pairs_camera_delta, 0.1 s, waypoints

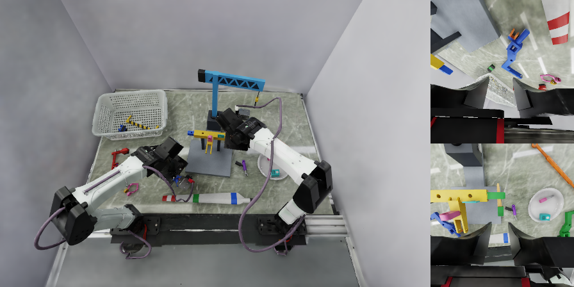R 84 7 889, 5 -2 100, 99 13 -4, 41. L -199 86 898, 11 22 97, -59 80 -11, 61. Camera 952, 2 -50 -86

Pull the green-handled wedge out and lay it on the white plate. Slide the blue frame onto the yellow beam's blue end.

R: position x=+0 y=+0 z=+0 rotation rx=+0.7 ry=+0.1 rz=+0.1 grip=-1 | L: position x=+10 y=+30 z=+19 rotation rx=+1.5 ry=-4.4 rz=+20.9 grip=-1
